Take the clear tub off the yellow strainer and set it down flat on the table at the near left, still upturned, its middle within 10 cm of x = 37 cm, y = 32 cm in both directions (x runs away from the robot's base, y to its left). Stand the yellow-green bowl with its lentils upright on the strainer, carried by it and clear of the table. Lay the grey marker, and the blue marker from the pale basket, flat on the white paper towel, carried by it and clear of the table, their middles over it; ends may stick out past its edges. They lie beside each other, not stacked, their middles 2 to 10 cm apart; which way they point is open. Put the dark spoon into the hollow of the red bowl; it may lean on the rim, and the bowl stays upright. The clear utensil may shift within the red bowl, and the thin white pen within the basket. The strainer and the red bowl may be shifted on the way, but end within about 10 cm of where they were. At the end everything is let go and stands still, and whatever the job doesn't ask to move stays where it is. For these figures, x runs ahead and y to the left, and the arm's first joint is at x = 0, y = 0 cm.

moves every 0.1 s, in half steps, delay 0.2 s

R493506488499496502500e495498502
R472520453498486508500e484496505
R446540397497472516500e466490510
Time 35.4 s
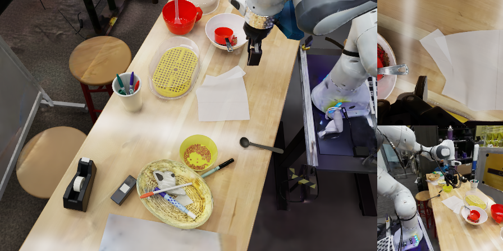C563 R550672397504599517496517402086e664581395

R427562335493458523500e446486511
R431582279489448528500e429486509
R449590241481444529500e420486503
R474568309486460520500e440490499
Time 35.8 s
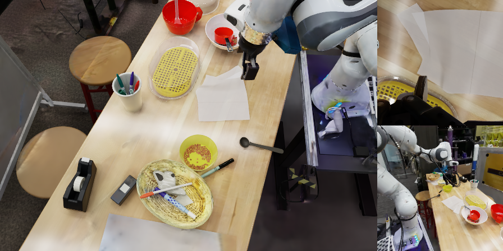C563 R541676382492599515510515402086e659580396

R495564310482462518500e443494494
R511554316480462519500e449496490
R524550316478462518500e453498488
R532540353482470514500e465500489
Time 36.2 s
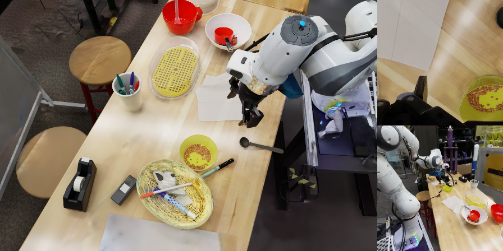C563 R537687349478598504532511406086e650578396

R525526414488484507500e479500492
R511512465492494503500
R502504492
hold
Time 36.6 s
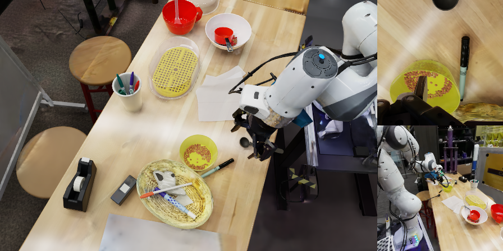C563 R540692328473596492546506411086e644578395

hold
hold
hold
hold
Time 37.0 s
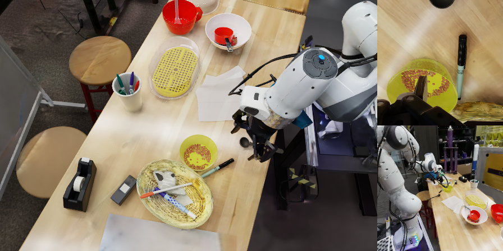C563 R540692327472596491546505411086e643578394

hold
hold
hold
hold
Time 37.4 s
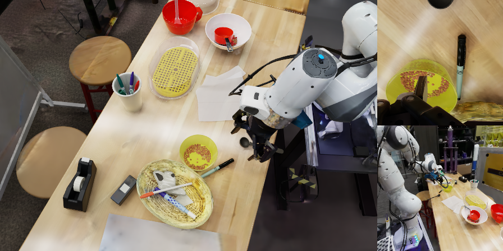C563 R540693328472596491545504411086e643578394

hold
hold
R493526496502500501460
R486554493502498501460
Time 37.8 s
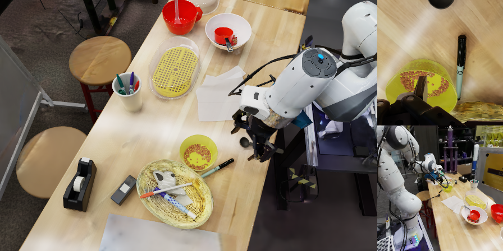C563 R540693328472596490546504411086e643578394

R482566491502498501460
R475586488502500501460
R469590487503500499468
R468588484501502498478
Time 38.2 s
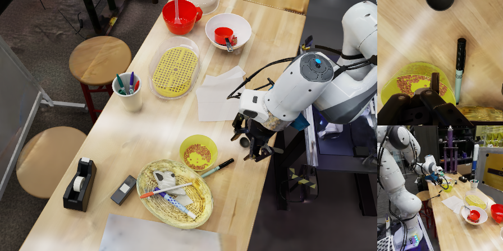C563 R540698327472595490547504412059e640578393

R474566485501502498487
R475554483
R474542480
R474538480
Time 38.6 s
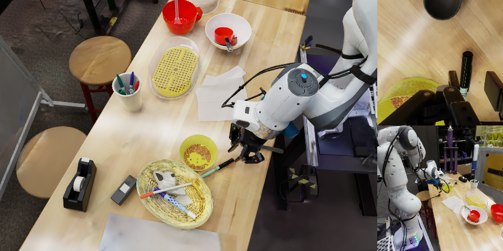C563 R538709327472596490548505412032e630580390

R474534480
R475532483
R477530484
R476528486
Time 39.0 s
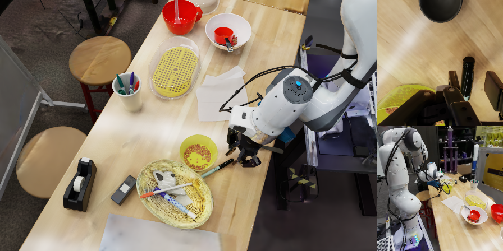C563 R537713326472596490548505413032e625581389

R476526486
R475526488500502500500
R476522490
R478516491
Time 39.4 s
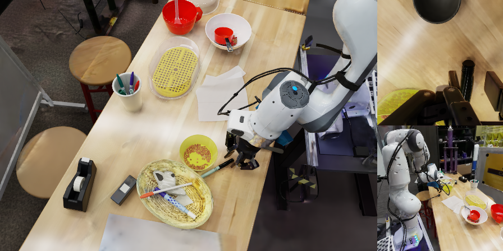C563 R536716325472596490548505413032e621582388

R479512492
R481508493
R481506493
R483506494499502502468
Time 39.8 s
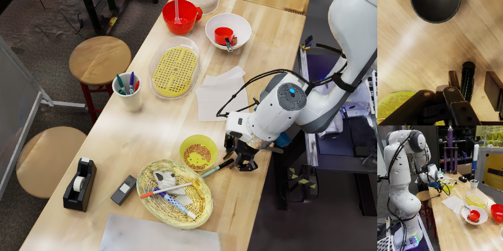C563 R535718325473596490549505413032e619582388

R485508495500502500468
R489508495500502500471
R496504496500500500481
R501504498500500500486
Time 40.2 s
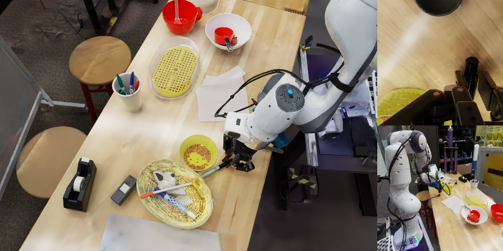C563 R533718324472595490548505412017e618583388

R504504500501500498486
R504504500501500498486
R504504500
R504502500
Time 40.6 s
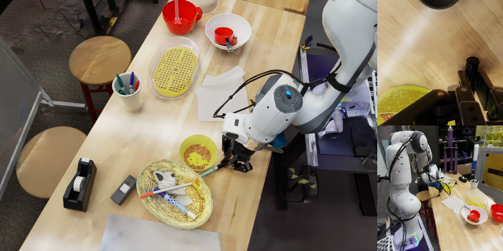C563 R532718324471595490548505412014e616583387

R504502500
R504502500
R504502500
R504502500
R504502500
R504502500
R504502502
R504502502
R504502502
R504502502
R504502502
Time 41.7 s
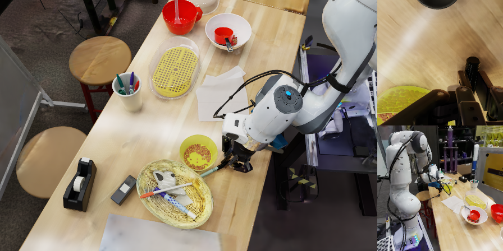C563 R533718324472595490548505412014e616583387

R504502502
R504502502
R504502502
R504502502
R537476507
R570448512
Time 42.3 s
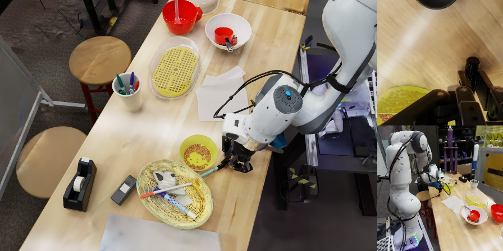C563 R533718324472596490547505412014e617583387

R582412527
R578376545
R545376576499502511490
R520392599498504513490
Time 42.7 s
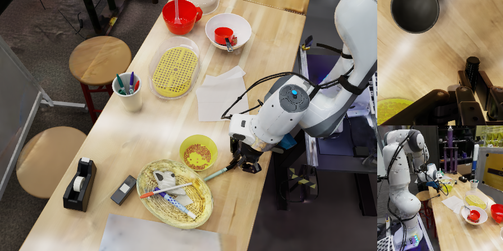C563 R541716323477597490548502412014e623581388

R504420614496506512490
R495446618495506511490
R493462615496506509490
R492470607494506508490
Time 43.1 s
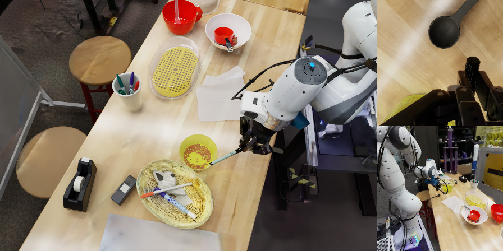C563 R545705334477597491547503412014e641578394

R492472603494506508490
R490472602493506510490
R489470599493506510490
R490480598493506510490
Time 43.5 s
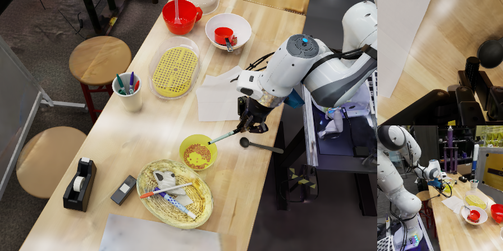C563 R545705350478597491544502410014e646578399

R490490598493506510490
R489498595495506511490
R489510581494504513490
R488514565496504513490
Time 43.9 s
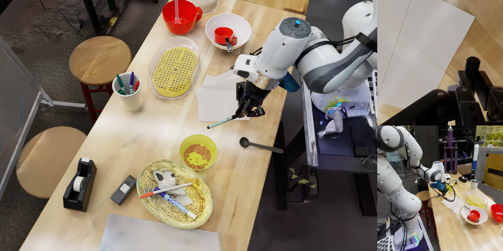C563 R545707364479597490542500409014e649578402

R487516549496502513490
R484516537497502514490
R481512531497502514490
R480508526497502514490
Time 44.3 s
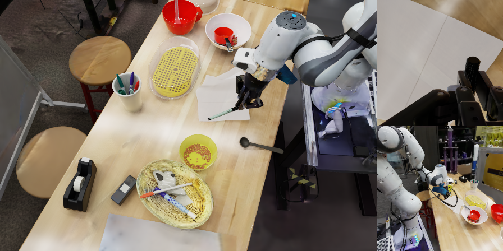C563 R547712373479597489541499409014e648578404

R478502522496502513490
R478498518496502513490
R477498511496502512490
R478496505498502513490
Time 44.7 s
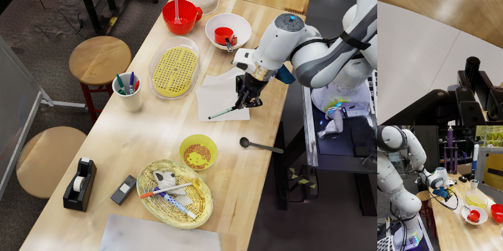C563 R547716376479597489541499409014e645578403

R477496502498502513490
R477496502498502513490
R479492503496502512490
R481492502496502512490
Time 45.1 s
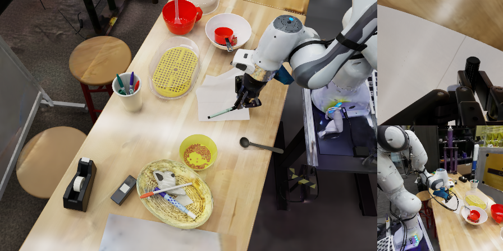C563 R547718377479597489541499409014e643578403

R481490502496502512490
R483490503497502510490
R483490503499502511490
R482490505499502511490
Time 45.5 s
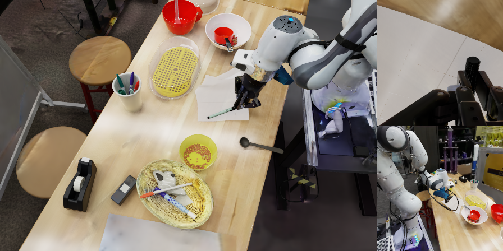C563 R546718377478597489541499409014e642578403

R485490504497502510490
R489490504499502506490
R493492501
R496492500
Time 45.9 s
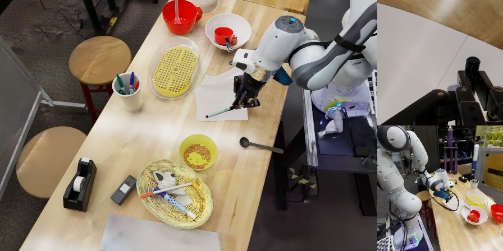C563 R545718377475596488540500408014e641578403

R496492500
R498494499
R500494500
R500494500
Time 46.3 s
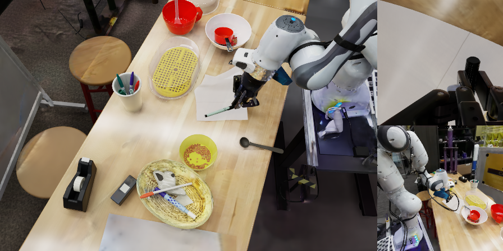C563 R544718377474596488540500408014e641578403

R500494500
R500494500
hold
hold
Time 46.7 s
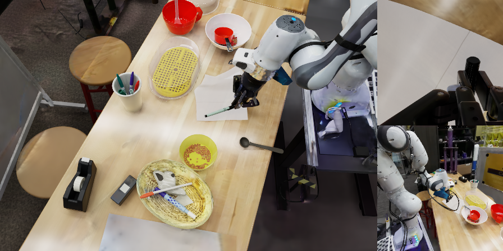C563 R544717377473596488541500409014e641578403

hold
R504502502
R504502502
R504502500
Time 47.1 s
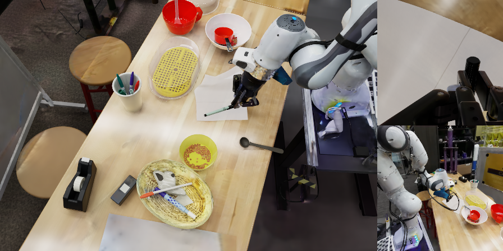C563 R544716377473596488540500408014e642578403

R504502500
hold
R503500499500500500521
R500498500500500500521
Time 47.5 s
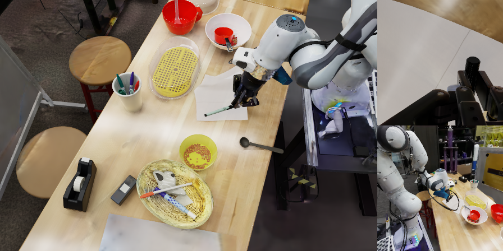C563 R544717377473596489540500408014e642578403

R500498500500500500521
R500498500500500500513
hold
hold
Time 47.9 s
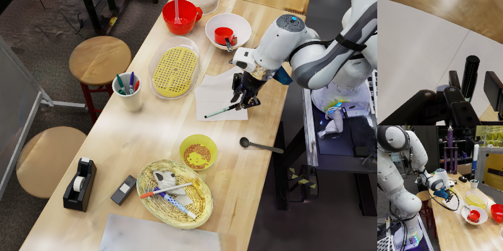C563 R544717377473596489540500408033e642578403

hold
hold
R494460486498504499525
R485418472499510497525
R467390444498522495523
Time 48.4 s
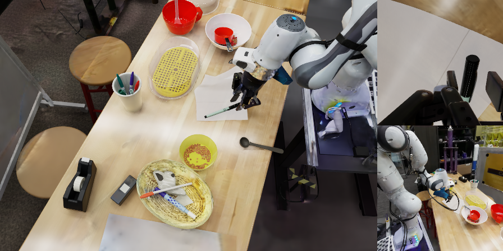C563 R544716377474596489540500408036e644578403

R451376422499530493513
R441382406498536490500
R437394398499538488500
R436422399499536488500
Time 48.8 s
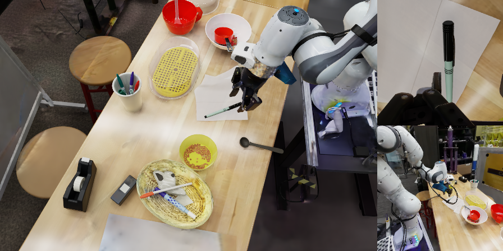C563 R541702370475597491530499405060e652579403

R436448404499534488500
R434468407497530487500
R445490431497520487500
R442502427497520487500
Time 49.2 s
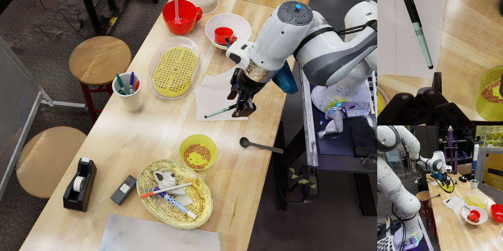C563 R535688357477597495512498401060e652579399

R441508420497522487500
R438510405497524487500
R449512419496516489500
R444516414496518489500
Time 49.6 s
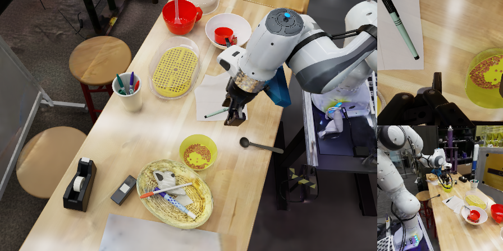C563 R530685348480598498499497400060e643578396

R442518414497520487500
R437516402497524487500
R447518418496516489500
R445520413495516488500
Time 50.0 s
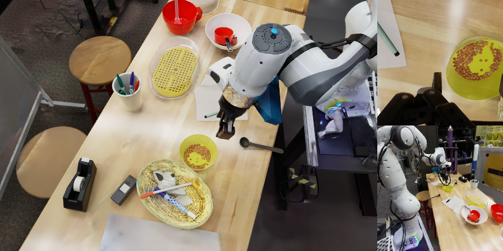C563 R524684338483599500489498401060e634579393

R445522408495520487500
R441520397495522487500
R452522412495516488500
R450526406495516487500
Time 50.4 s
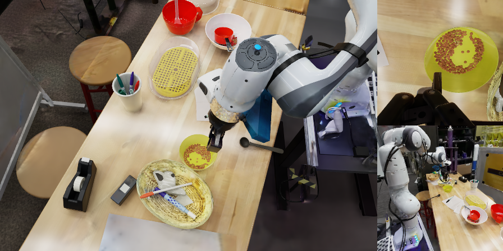C563 R518684329486599501478497402060e623581390

R448528403495520487500
R444526392495522487500
R454526408496516489500
R451530405497518487500
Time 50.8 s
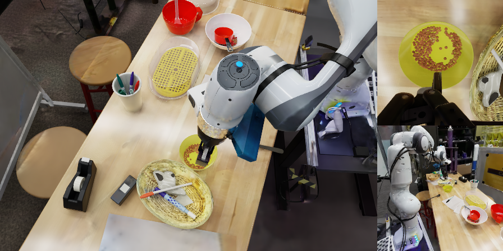C563 R513683319489599501468497405060e613585386

R449532404497520487500
R446530397497522487500
R453532410497516487500
R456536418497514487500
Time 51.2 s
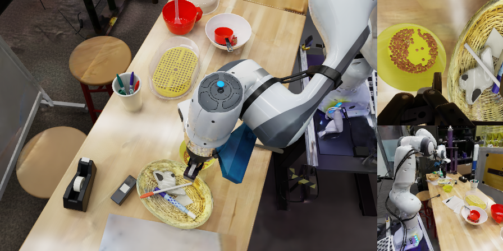C563 R508682309492600501458498409060e604590382

R458538426498512490500
R462536432498512490500
R467536437499510493500
R473536442499508493500
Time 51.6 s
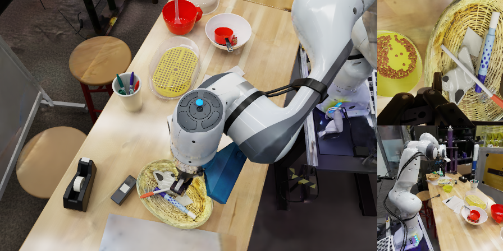C563 R503682301496600501450498413060e596596377

R476538448499506493500
R481538453499504493500
R482538455499504493500
R483538458501504494500
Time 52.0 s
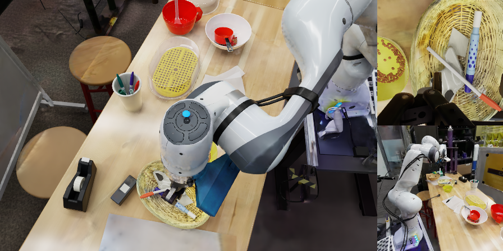C563 R500682296497600500446499416060e592601374

R483538458501502494500
R487540463
R492540467
R494542472
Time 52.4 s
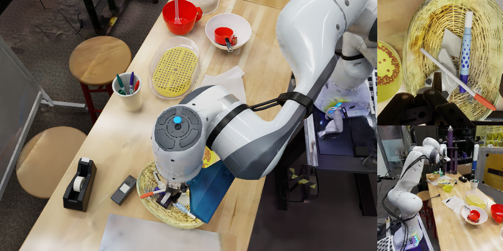C563 R498682293499600500444499417060e589605371

R496540476
R497540479
R497540479
R499536479
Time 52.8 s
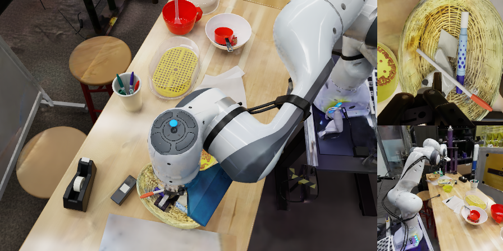C563 R497682292499600500443499418060e588607370

R499526484
R498512490
hold
R502492501
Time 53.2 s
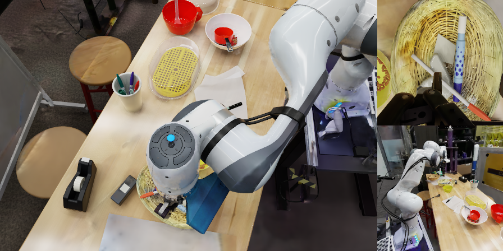C563 R497687289500600501444501417060e587610368

R504492502
R505496503
R507498504
R507498504
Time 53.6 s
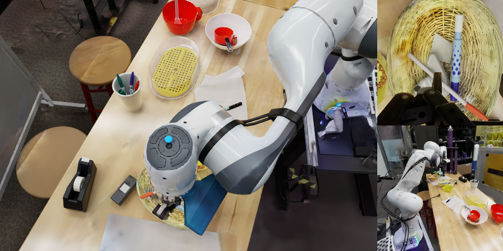C563 R496687289500600501444501417060e586611367

R507498504
R504498504
R504498506
R504498506
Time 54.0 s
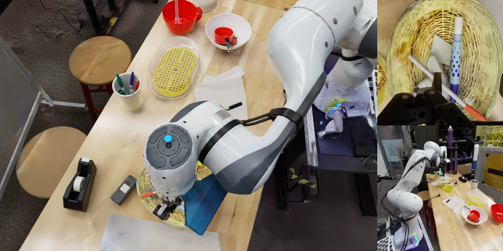C563 R497687289500600500444500417060e586611367

R501530507500502500470
R500560509500502500470
R498572508499502502472
R492586503498502504483
